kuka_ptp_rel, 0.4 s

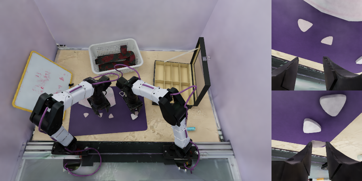R joints 49 117 89 -64 2 18, 221 -47 60, -2 -5 -100, 51 -86 4, 26. L joints -31 93 62 -60 -1 -67, 202 146 74, -2 1 -100, 58 -81 -2, 44. Camera -158 -18 990, 49 -2 -87, 3 -100 4

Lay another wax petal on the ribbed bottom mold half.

R: PTP_REL {A1 -7.13, A2 -1.02, A3 -0.05, A4 -0.67, A5 -0.38, A6 -23.06}
R: GRIP(19.7)
L: PTP_REL {A1 -3.78, A2 5.53, A3 -1.57, A4 7.94, A5 0.01, A6 -3.97}
L: GRIP(44.2)
